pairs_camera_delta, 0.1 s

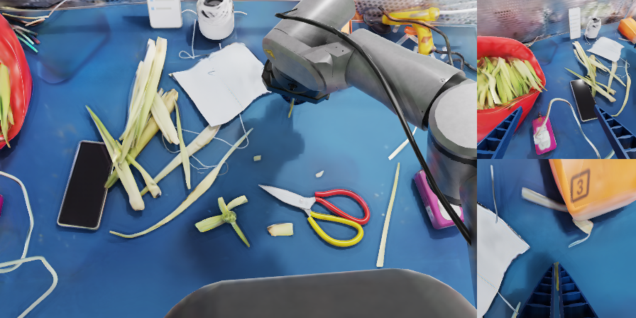R 108 -114 838, 6 19 98, 95 29 -11, 4. L -423 27 560, 26 -50 82, 95 27 -13, 101. Camera 779, 0 -35 -94

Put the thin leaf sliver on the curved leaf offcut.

R: position x=-1 y=-2 z=-4 rotation rx=+0.2 ry=-0.2 rz=+0.2 grip=-4
